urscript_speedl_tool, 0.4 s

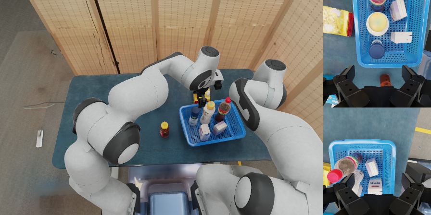R 387 826 471, 0 100 0, 17 0 -99, 85. L 167 829 544, -1 100 0, 16 0 -99, 85. Camera 1122, -2 86 51, 100 2 0

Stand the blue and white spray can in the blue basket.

halt
